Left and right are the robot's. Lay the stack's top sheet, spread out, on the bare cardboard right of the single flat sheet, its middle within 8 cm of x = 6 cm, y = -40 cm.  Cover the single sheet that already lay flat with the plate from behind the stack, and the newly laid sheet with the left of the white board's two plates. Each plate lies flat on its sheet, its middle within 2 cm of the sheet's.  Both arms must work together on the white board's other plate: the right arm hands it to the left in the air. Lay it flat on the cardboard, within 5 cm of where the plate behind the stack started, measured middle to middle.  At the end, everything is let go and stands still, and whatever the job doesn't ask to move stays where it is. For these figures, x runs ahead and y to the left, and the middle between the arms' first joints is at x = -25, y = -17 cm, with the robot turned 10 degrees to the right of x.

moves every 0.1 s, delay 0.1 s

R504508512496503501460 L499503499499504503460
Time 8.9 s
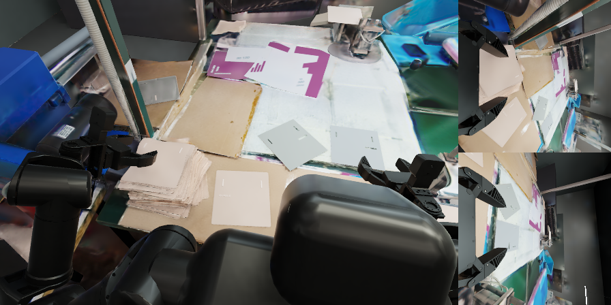C552 R608651366505528596600503494094e595679248 L439652374545558567583500445095e412652266

R508516524493507502460 L499506497498507507460
R508518531492507502460 L497509496497508508460
R503511519495503502460e504496524 L498506498498505505463
R504510519495504502460 L497506498498505505478
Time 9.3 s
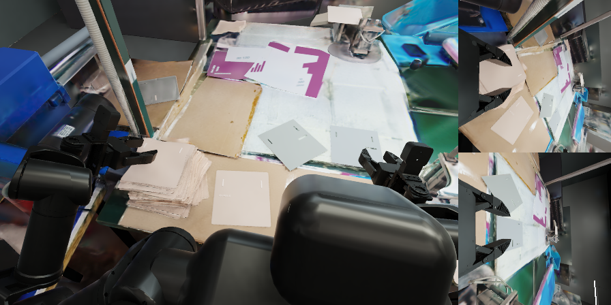C552 R611657374511537592599504486054e593678259 L439654373546564562578505437053e408646264

R512516525492508501460 L497507497498508507487
R507518531491507502464 L496509497497508508495
R503511519495504502478 L497507498498504505500
R504511519495504502492e502493519 L498506498498505505500
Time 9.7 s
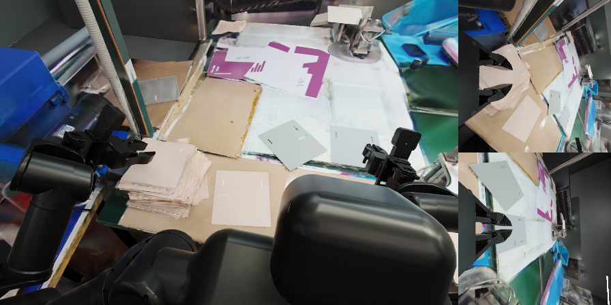C552 R614663383519546587597504477004e592676271 L438656372546569556571510430036e405641263

R508517525493507502500e507489526 L498506497498508507500
R512519530492508502500 L497508497498509508500
R507512518494504502500 L497506497498505504500
R505511519494504502500 L498506497498504504500
